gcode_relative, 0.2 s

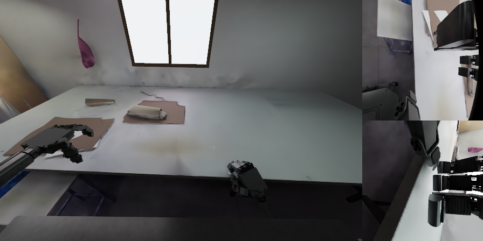R 404 -293 16, 55 38 -74, -83 13 -55, 0, tips -60 -84 119, -60 -96 120, -31 -91 90, -6 -90 64. L 403 474 218, 2 -17 -99, 91 41 -5, 123, tips -61 49 146, -92 188 127, -70 213 122, -11 105 33. Base. Camera 52 -1 664, 79 0 -61, 1 -100 1

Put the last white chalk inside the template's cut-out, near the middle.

T1 G91 G1 X3.4 Y0.6 Z2.8 A0.1 B-0.2 C0.0 S0.0
T2 G91 G1 X0.0 Y0.0 Z0.0 A0.0 B0.0 C0.0 S123.5
